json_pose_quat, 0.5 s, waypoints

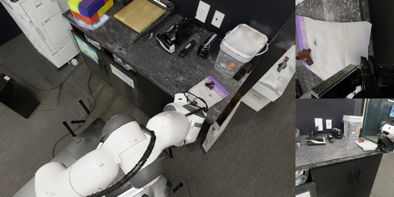R 732 -86 27, 63 -9 -77, -76 12 -63, 8. Camera 215 -209 1060, 33 31 -89, 68 -73 0
{"arm": {"position": [0.732, -0.086, 0.027], "rotation": [0.222, -0.614, 0.714, -0.253], "gripper": 0.008}}

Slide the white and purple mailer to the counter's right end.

{"arm": {"position": [0.733, -0.093, 0.011], "rotation": [0.229, -0.647, 0.687, -0.241], "gripper": 0.000}}
